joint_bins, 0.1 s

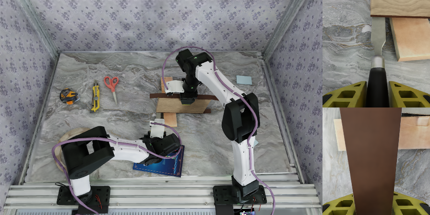R joints 25 122 112 -76 -7 -66, 377 -100 126, 0 13 -99, 100 3 1, 22. L joints -67 105 48 -5 -43 -52, 255 19 38, 77 -3 -64, -4 -100 0, 21. Camera -144 3 971, 49 0 -87, 0 -100 0

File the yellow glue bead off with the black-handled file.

128 128 128 128 128 128 0 131 129 129 130 129 132 0
